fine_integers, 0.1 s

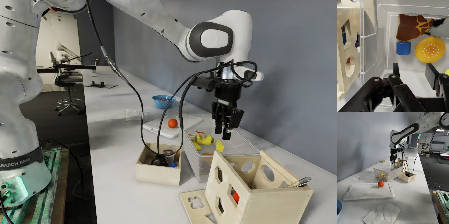R 589 -269 140, -3 -9 -100, 23 97 -10, 43. Camera 207 -627 374, 43 84 -33, 90 -44 5
58857,-26921,14027,-3655,-30997,1468,4343

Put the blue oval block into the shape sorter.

58660,-26990,12783,-3644,-30975,1435,4364
